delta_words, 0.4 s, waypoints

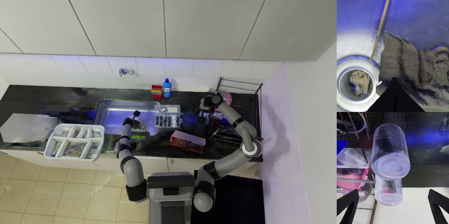R 207 1055 582, 16 95 25, -97 10 22, 89. L -305 1400 636, 18 94 29, 88 -1 -48, 0. Camera 1282, -2 88 47, 100 2 0

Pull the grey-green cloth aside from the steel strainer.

R right 0 L down 10 near 7 tipleft 1
